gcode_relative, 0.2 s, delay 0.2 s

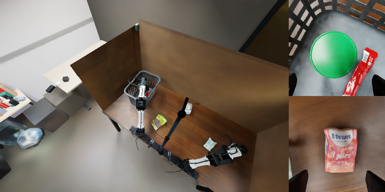R 327 -519 66, 18 -5 -98, -32 -95 -1, 75. L 486 555 131, 45 26 -86, 49 -87 0, 92. Camera -250 27 1274, 46 33 -82, 58 -82 0

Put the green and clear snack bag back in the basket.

T1 G91 G1 X-9.8 Y26.5 Z26.8 A-1.2 B-3.9 C-6.0 S75.4
T2 G91 G1 X-27.4 Y-25.6 Z42.5 A0.0 B0.0 C-0.6 S71.3
